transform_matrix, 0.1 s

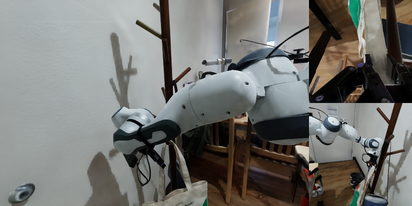R 647 132 47, -31 -38 -87, 90 -42 -13, 28. Camera 297 562 502, 62 -75 -24, -78 -62 -10
matrix: 0.317 0.896 -0.310 0.647 0.823 -0.423 -0.380 0.132 -0.472 -0.135 -0.871 0.047; gripper: 0.028

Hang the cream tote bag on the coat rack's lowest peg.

matrix: 0.315 0.898 -0.309 0.647 0.822 -0.420 -0.384 0.130 -0.474 -0.133 -0.870 0.047; gripper: 0.000
